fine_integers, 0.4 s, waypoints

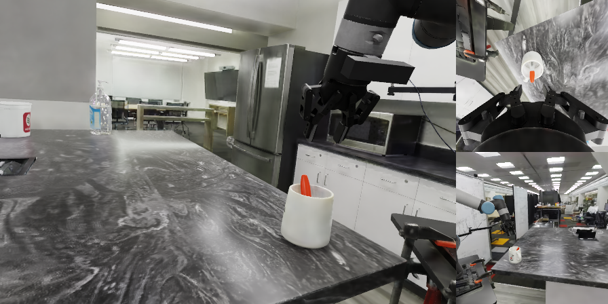R 420 -19 226, 16 -35 -92, 91 41 0, 50. Camera 464 529 283, 24 -95 -20, -96 -27 8
42038,-1938,22595,15216,23467,-3001,4973

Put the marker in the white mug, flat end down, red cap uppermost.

done
